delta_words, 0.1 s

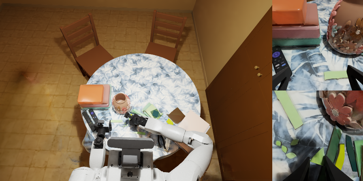R -34 1356 462, -46 82 36, 46 -13 88, 23. L -246 1275 422, 4 40 92, 100 -1 -4, 89. Camera 1401, 1 87 49, 100 -1 0

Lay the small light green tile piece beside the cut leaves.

R right 3 down 2 tipright 1 close 5 L right 1 down 2 near 1
